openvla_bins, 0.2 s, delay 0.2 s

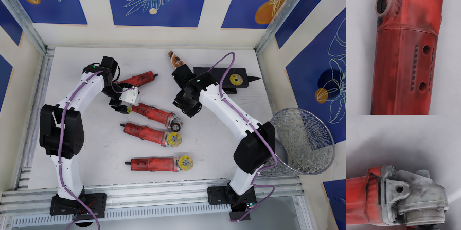R 43 -25 870, -17 27 95, 78 62 -4, 39. L -179 -53 914, 48 36 80, -27 93 -26, 68. Camera 925, 9 -39 -91

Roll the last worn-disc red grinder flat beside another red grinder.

128 128 128 128 128 128 107 124 137 131 144 133 131 178
